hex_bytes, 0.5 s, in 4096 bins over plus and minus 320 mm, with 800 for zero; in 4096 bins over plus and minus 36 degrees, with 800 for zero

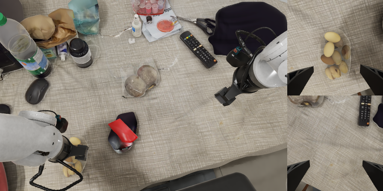R 245 673 266, -15 97 18, 75 0 67, 88. L -227 790 101, 1 100 1, 99 -1 -12, 89. Camera 879, 0 94 34, 100 0 0

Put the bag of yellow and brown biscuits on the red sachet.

8008008008008008000397EE7F88CE8127D7820017
